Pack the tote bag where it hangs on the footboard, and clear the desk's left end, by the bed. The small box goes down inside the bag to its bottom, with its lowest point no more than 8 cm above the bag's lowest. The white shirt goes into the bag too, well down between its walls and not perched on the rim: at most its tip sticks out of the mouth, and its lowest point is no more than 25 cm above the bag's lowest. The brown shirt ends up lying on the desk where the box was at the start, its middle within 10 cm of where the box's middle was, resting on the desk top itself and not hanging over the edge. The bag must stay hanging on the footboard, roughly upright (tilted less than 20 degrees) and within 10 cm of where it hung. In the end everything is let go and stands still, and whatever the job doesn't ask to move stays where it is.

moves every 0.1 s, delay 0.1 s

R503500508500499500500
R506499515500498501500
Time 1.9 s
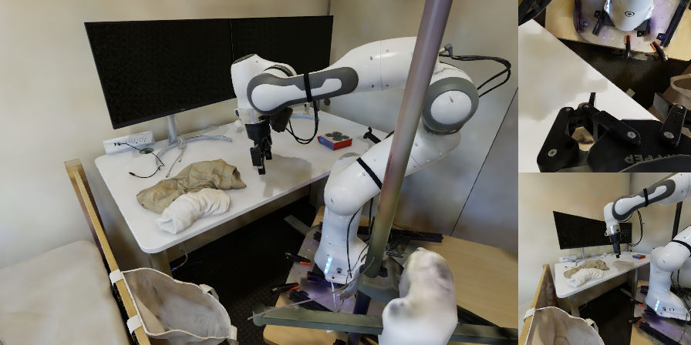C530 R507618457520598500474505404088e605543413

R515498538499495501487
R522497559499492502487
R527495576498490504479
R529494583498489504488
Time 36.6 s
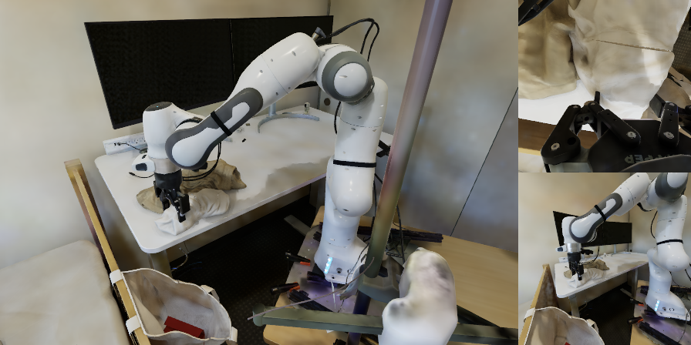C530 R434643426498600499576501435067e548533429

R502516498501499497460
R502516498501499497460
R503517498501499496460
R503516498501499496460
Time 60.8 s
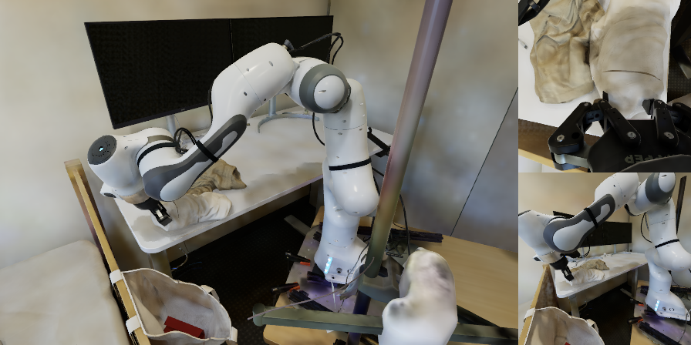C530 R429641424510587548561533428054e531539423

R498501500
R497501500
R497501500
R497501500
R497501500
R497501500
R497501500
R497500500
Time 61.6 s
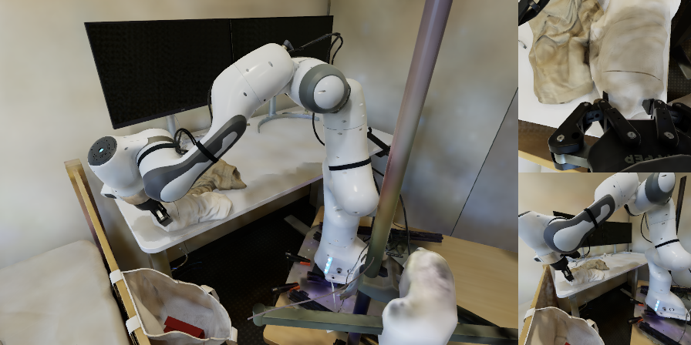C530 R429641424510587548561533428054e530540423

R497499500
R498499500
R498499500
hold
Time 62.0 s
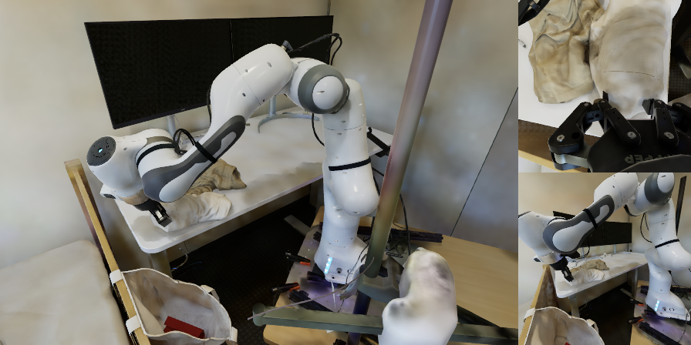C530 R428641424510587548561533428054e530540423

hold
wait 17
R500495499498499502490
R500491499495498503490
R500478499488494508490
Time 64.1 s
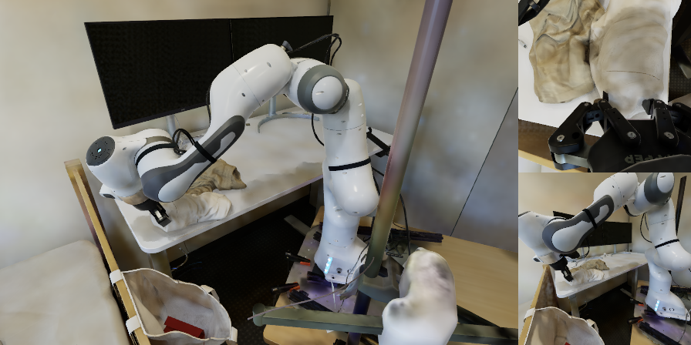C530 R428641424510587548561533428054e531539423

R500467498480490512490
R504457499475488516490
R509452501472487517490
R513451502472486518490
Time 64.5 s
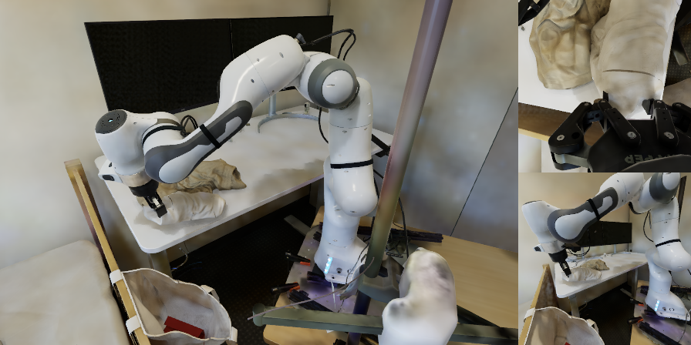C530 R425630422497596528566523428054e541536426

R513452501472486519490
R512454499473487519490
R511455498473487519490
R510456493477489518490
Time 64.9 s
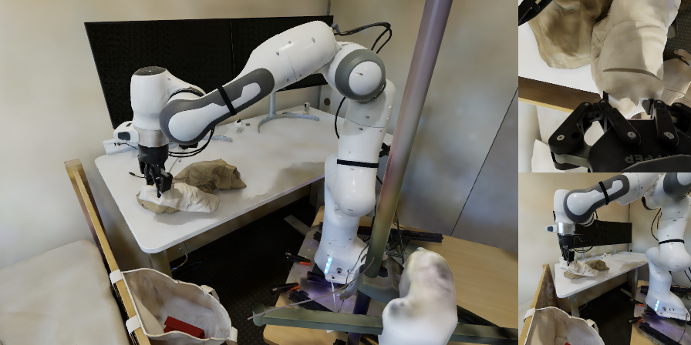C530 R426615422482598498573512433054e556532428

R508456488480491516490
R509456477487494512490
R508456468491497509490
R510458459494498506490
